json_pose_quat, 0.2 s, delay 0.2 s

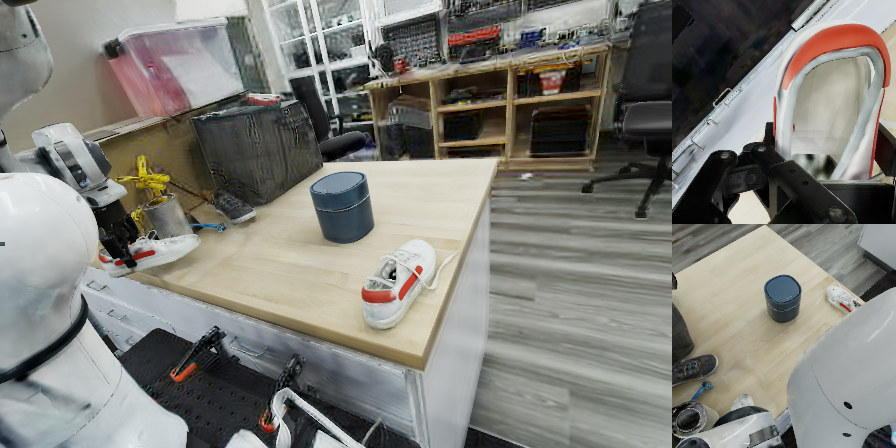R 305 469 65, 1 -1 -100, 72 69 0, 70. Camera -21 -418 431, 72 52 -47, 48 -85 -21
{"arm": {"position": [0.305, 0.469, 0.065], "rotation": [0.007, 0.393, 0.920, -0.002], "gripper": 0.070}}

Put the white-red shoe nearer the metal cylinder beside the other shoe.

{"arm": {"position": [0.310, 0.401, 0.077], "rotation": [-0.001, 0.326, 0.945, -0.001], "gripper": 0.030}}
